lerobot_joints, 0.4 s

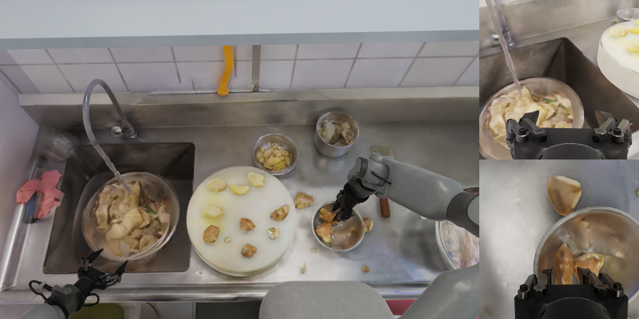R joints 57 47 -125 92 -120 21 44, 441 -258 62, -8 18 -98, -98 14 10, 41. L joints 97 -67 -89 -115 -5 28 73, 290 456 135, 74 -30 -60, -39 -92 -2, 89. Camera 54 53 1255, 45 1 -89, 0 -100 -1
{"right_j1.pos": 57.0, "right_j2.pos": 46.5, "right_j3.pos": -124.9, "right_j4.pos": 91.7, "right_j5.pos": -120.5, "right_j6.pos": 21.1, "right_j7.pos": 43.9, "right_grip.pos": 45, "left_j1.pos": 97.3, "left_j2.pos": -67.2, "left_j3.pos": -89.0, "left_j4.pos": -115.1, "left_j5.pos": -4.8, "left_j6.pos": 28.3, "left_j7.pos": 72.7, "left_grip.pos": 100}

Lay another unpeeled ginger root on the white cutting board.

{"right_j1.pos": 54.6, "right_j2.pos": 47.1, "right_j3.pos": -124.4, "right_j4.pos": 90.9, "right_j5.pos": -120.3, "right_j6.pos": 20.5, "right_j7.pos": 42.7, "right_grip.pos": 45, "left_j1.pos": 97.3, "left_j2.pos": -67.2, "left_j3.pos": -89.0, "left_j4.pos": -115.1, "left_j5.pos": -4.8, "left_j6.pos": 28.3, "left_j7.pos": 72.7, "left_grip.pos": 100}
